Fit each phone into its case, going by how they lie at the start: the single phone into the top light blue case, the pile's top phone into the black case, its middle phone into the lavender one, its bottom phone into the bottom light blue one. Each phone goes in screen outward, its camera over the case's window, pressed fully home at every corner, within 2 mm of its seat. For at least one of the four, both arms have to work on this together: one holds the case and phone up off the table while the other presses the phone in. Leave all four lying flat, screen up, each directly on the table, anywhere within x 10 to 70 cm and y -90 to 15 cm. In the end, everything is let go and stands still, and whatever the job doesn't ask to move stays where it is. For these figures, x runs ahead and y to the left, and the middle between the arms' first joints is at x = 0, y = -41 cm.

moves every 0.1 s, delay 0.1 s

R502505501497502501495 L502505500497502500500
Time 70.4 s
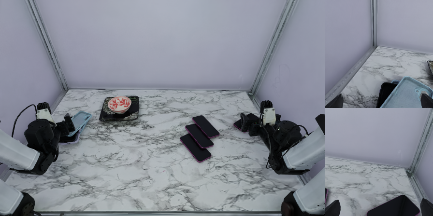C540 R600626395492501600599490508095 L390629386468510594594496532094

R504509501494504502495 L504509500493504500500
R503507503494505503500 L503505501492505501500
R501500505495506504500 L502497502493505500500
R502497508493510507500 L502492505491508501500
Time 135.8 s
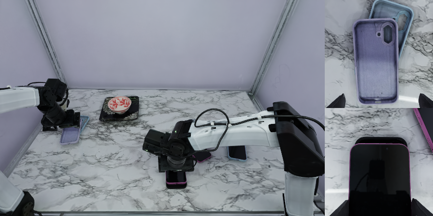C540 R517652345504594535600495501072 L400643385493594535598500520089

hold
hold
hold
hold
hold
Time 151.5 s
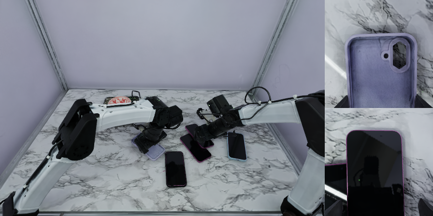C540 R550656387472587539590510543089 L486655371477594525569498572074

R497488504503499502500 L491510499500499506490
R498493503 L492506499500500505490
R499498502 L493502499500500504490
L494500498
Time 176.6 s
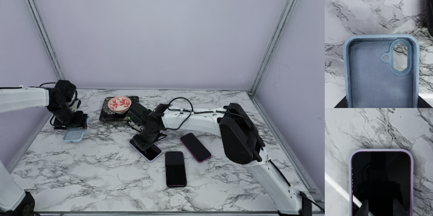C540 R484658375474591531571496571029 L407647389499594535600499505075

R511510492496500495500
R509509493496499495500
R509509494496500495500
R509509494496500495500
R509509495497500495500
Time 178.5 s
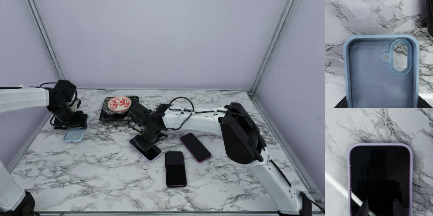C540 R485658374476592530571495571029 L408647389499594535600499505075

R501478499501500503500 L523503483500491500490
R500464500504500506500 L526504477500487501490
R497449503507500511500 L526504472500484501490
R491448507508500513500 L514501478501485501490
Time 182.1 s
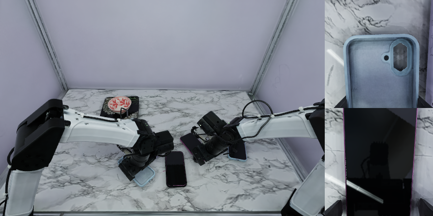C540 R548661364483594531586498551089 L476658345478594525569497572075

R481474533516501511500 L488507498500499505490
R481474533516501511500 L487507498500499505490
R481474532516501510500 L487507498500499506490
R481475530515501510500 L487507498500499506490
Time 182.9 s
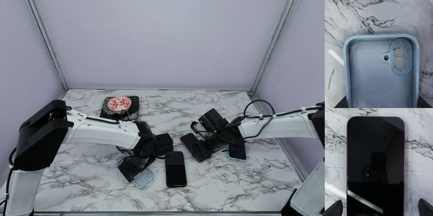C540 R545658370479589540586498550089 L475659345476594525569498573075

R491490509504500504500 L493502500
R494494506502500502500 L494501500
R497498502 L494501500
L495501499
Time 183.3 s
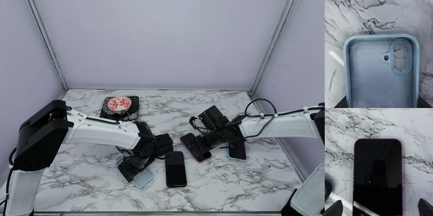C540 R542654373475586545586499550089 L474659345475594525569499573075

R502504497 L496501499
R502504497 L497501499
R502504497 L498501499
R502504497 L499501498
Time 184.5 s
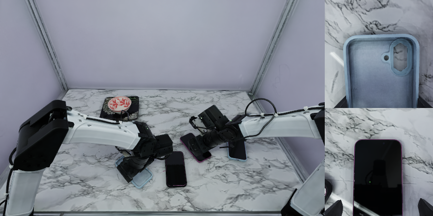C540 R543654373475586544586499550089 L473659345474593525569499573075

R500502499 L499501498
R500502499 L499501499
R500502499 L499501499
R500502499 L499501499
L499501499
L499501498
L499501498
L499501498
R499502502501500501500 L499501499499499500516
R496503505 L499501499499500500515
R495505507 L500497499500500499513
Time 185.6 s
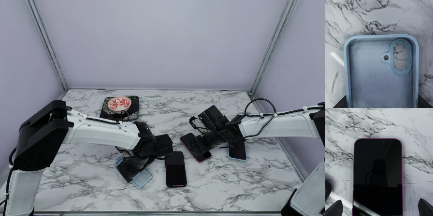C540 R543655373475586544586499550089 L473659345473593525569500572082

R493505508 L504494500500500496500
R492502509502500502500 L507482501502500493500
R491499510503500503500 L510470502504500489500
R490498510504500504500 L502463508504500488500
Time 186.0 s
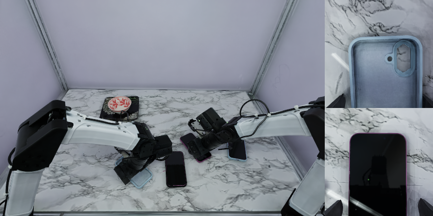C540 R543659373477588542586499550089 L472659344473593526569500572089

R490497510504500504500 L496457514504500487500
R491498509504500503500 L485460521503500490500
R493500508503501503500 L477467524502500493500
R494501507503501502500 L471475521501502496500
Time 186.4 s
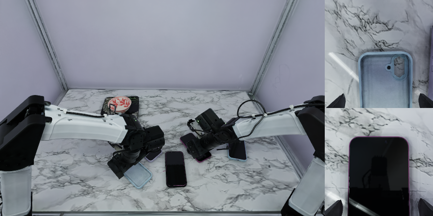C540 R541660374476587543586499550089 L465651348477594527567495574089

R496501506502501502500 L469479518500503497500
R496499505502501502500 L469478515501504496500
R497499504 L470476515502504495500
R498498504 L469476512503504495500
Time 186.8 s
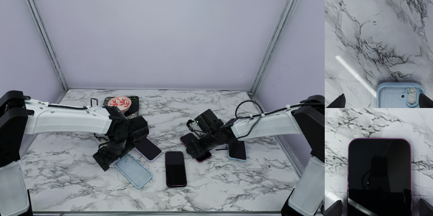C540 R541661375476587543586499550089 L453650351473593523566500575089

R498498504 L470477512503504496500
R498498503 L471479511503504496500
R498499503 L473480511503504496500
R498499503 L476482510503505497500
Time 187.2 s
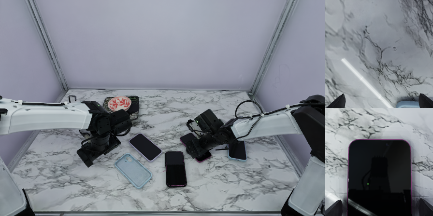C540 R541661375476587544587499550089 L440647352472594521566503575089

R499499502 L480482510504505497500
L486483509504505497500
L488484509504505497500
L491485510505504497500
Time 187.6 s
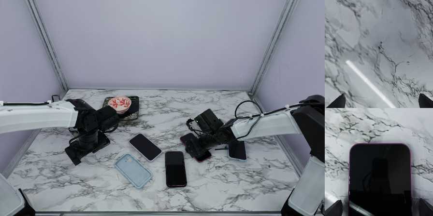C540 R540661376475586545587500550089 L431645352472594520567505574089

L493485510505503497500
L495486510506502497500
L497486510506502497500
L497486510506502497500
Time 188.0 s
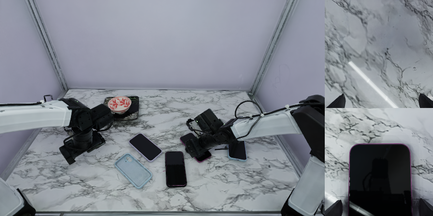C540 R540661376475586545587500550089 L427644351471594519568506573089

L497485511506502496500
L497485511506502496500
L497485510507501496500
L499486510507501497500
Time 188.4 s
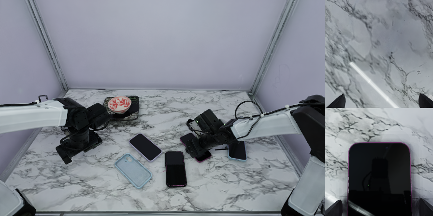C540 R540661376475586545587500549089 L424644351471594519568506573089

L501487510507501497500
L502487511506501497500
L503487511506501496500
L504487511507501496500
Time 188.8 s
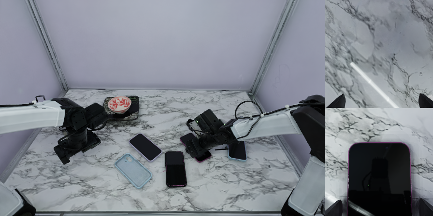C540 R540661376475586545587500549089 L423644351471594519568506573089

L505487511507501496500
L506487511507501496500
L506488511506501497500
L505491510505501497500
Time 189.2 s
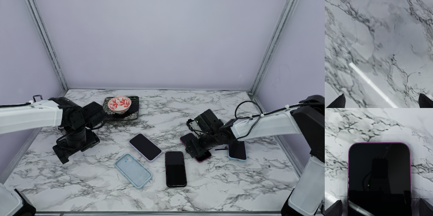C540 R540661376475586545587500549089 L423643351472594520568505573089

L505493510504500498500
L505495508504500498500
L504496506503500498500
L502499503
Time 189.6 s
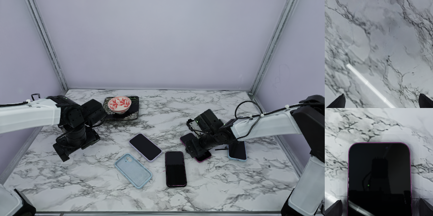C540 R540661376475586545587500549089 L423641353473594523569501573089

L501499502
L501500501
hold
hold
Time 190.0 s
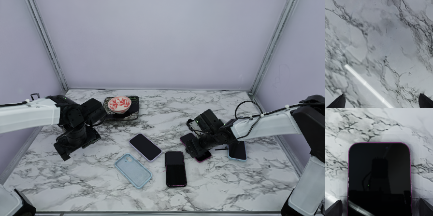C540 R540661376475586545587500549089 L424641354474593525569500573089

hold
R500499500500500500471
R500499500500500500471
R500499500500500500481
R500499500500500500490
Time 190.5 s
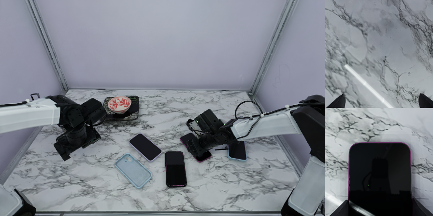C540 R540661376475586545587499549071 L424641354474593525569500573089

R500499500500500500490
R500500500500500500490
R499496500501500501490
R499491501
R496480503505500504490
R493469504508500506490
R479467500507498506490
R466470495505496504490
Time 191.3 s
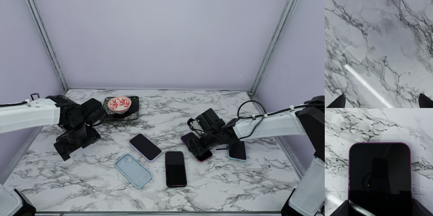C540 R541658375474585546587500549071 L424641354474593525569500573089

R456479488501495501490
R451483488500495500490
R452488489499496499490
R456494488498497497490
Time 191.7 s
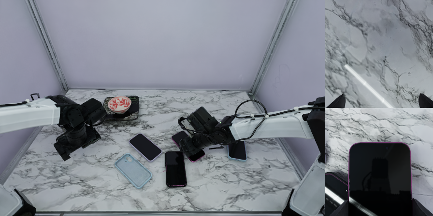C540 R529652370470584545583500556071 L424641354474593525569500573089

R458496486497498496490
R457495486498498497490
R457494486498498497490
R457494485498497497490
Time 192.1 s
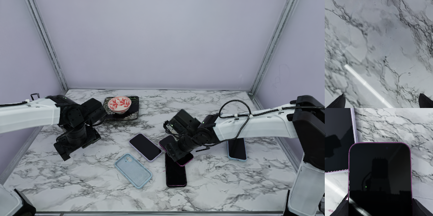C540 R516652363472587540579498561071 L424641354474593525569500573089

R457494485497497497490
R457495485497497497490
R458495484497497496490
R458496483497497496490
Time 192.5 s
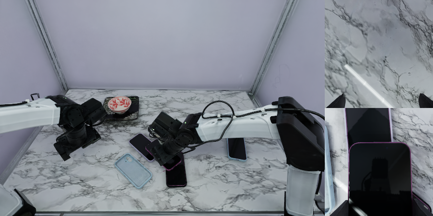C540 R503650358473590535576498565071 L424641354474593525569500573089

R461497483498497496490
R463497483498497496490
R471499485497498495490
R476499487497499494490
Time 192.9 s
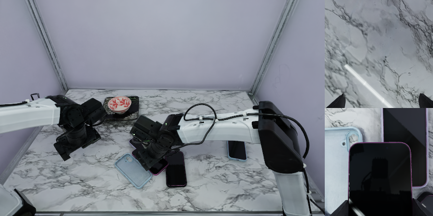C540 R491650351474592531572497569071 L424641354474593525569500573089

R481500489497499495490
R484501489498499496490
R485501490498499497490
R484501492499498498490
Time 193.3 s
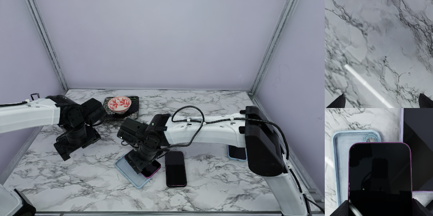C540 R485650348478593528571495571071 L424641354474593525569500573089

R484500494
R485501495499498500490
R486501496
R485501497
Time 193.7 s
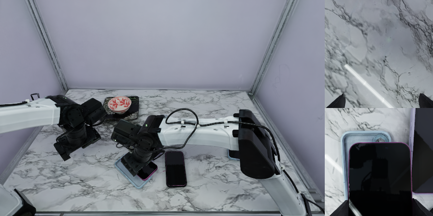C540 R482650346479594527569494572071 L424641354474593525569500573089

R485503496
R486504496500500502490
R489506495
R491506496
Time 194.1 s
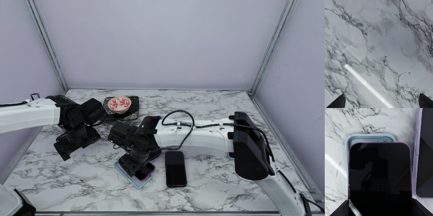C540 R480651346480594527569494572071 L424641354474593525569500573089

R491504498
R492504499
R492505499
R492505499
R493505499
R493505499
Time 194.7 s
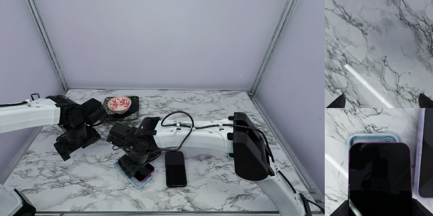C540 R479651345479594527569495572071 L424641354474593525569500573089

R493504499
R495503499
R497501500
R498497501
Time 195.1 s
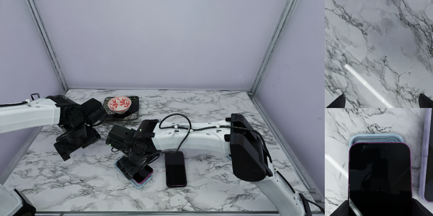C540 R478653345479594527569495572071 L424641354474593525569500573089

R498495502
R499495501
R499496501
R499496501
R499496501
R499496501
R499496501
R499496501
R500497501
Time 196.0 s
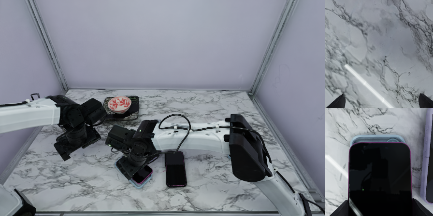C540 R478653345479594527569495572071 L424641354474593525569500573089

R500497501
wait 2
R499499500500499499490
R499499500499498499490
hold
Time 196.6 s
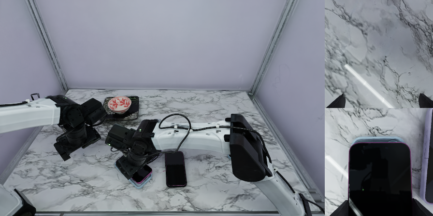C540 R477652345477594527569496572071 L424641354474593525569500573089

R502505499499498498490
R504509497498498496490
R504509497498498497490
R503508498499499497490
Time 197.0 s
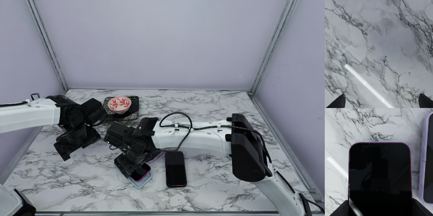C540 R476651345477593527569496572071 L424641354474593525569500573089

R502507498
R501506499
R501504500
R501502500
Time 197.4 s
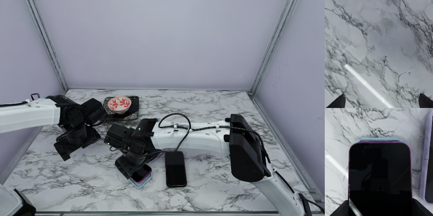C540 R477652345478594526568495573071 L424641354474593525569500573089

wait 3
R501502500
R501503500500500499490
R501504500
R501506500
R501507500499500498490
R502508500
R502509500
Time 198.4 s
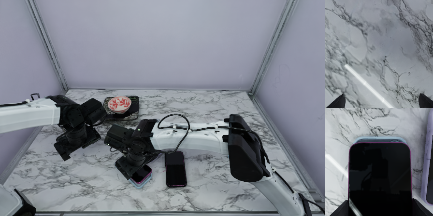C540 R477653345479594526568495573071 L424641354474593525569500573089

R501507500
R500506499499500499490
R501507499
R500507499
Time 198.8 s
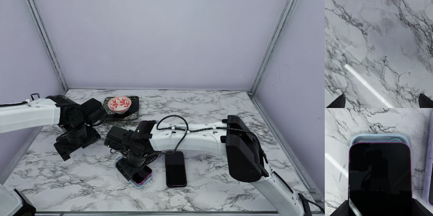C540 R478655345480595526568494573071 L424641354474593525569500573089

R500505499
R500503499
R500502499
R500502499
R500502500
R500502500
R500502500
R500502500
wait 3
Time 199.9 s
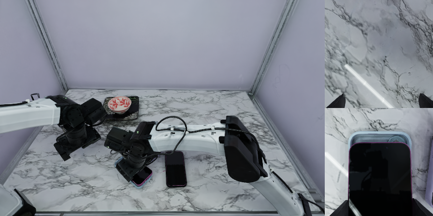C540 R478656344481595525568495573071 L424641354474593525569500573089

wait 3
R499500501
R498501501
R497501502
R497501503500500501490
R496500505501500502490
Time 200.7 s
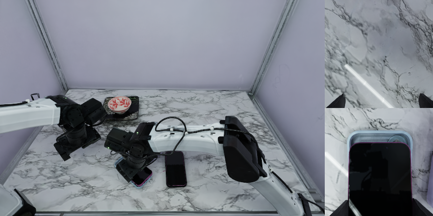C540 R478657344481595525568494573071 L424641354474593525569500573089

R494501506
R493501507
R494500507501500502490
R494501508
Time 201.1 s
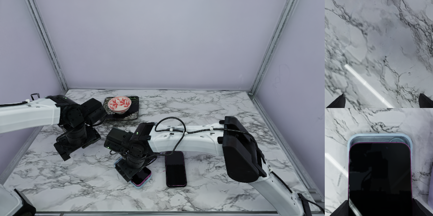C540 R476657345480595525568495573071 L424641354474593525569500573089

R495501508
R496501507
R497500506
R499500504
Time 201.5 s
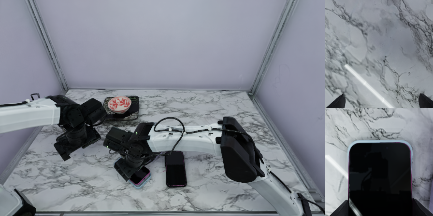C540 R475657346478594526568496573071 L424641354474593525569500573089

R499499504
R499499504
R499499504
R500499504
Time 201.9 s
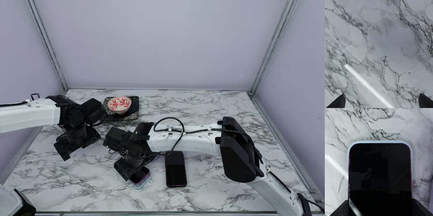C540 R475657346478594526568496573071 L424641354474593525569500573089

R501499503
R501499502
R501500502
R501500502
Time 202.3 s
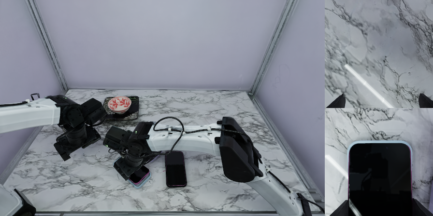C540 R475657347478594525568496574071 L424641354474593525569500573089

R501500502
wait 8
R501500500500500500515
R502500500500500500515
R502498500500500499513
R502495497
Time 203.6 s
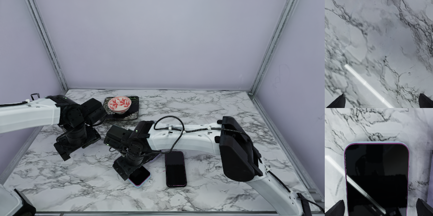C540 R475657348478594525568496573085 L424641354474593525569500573089

R502486494
R502478493
R501470493
R500466493
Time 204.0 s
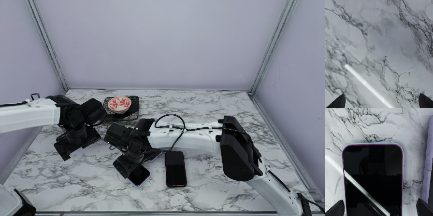C540 R475655348479594526569496573085 L424641354474593525569500573089

R502473492500499500500
R506483490
R508494489
R507494490
